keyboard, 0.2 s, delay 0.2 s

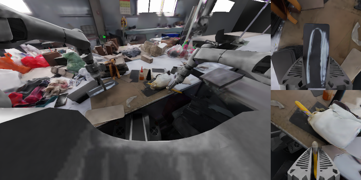R 347 504 554, -21 97 11, 49 0 87, 23. L -312 477 534, 5 100 2, 72 -2 -69, 107. Base. Head 0 44. Camera 561, 0 69 72, 100 0 0

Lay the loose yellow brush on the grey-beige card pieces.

R> d26 f1 w24 e9 x7 L> a52 r5 w2 q4 x8 B 0 0 -0.1
